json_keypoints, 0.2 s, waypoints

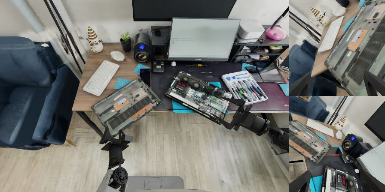R 407 -227 294, 61 78 -15, 71 -45 54, 71. L 367 209 113, 96 20 -21, 0 -73 -68, 74. Camera 161 61 795, 51 0 -86, 0 -100 0
{"right": {"points": [333.1, -320.3, 312.0, 374.4, -206.6, 269.3, 438.7, -247.8, 318.3]}, "left": {"points": [252.4, 185.1, 137.9, 367.6, 174.5, 81.1, 367.2, 243.1, 145.4]}}

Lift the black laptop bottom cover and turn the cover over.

{"right": {"points": [343.4, -327.9, 328.7, 373.7, -213.5, 281.6, 435.4, -240.0, 334.3]}, "left": {"points": [237.2, 180.0, 117.1, 352.5, 177.3, 62.2, 352.3, 234.1, 128.8]}}
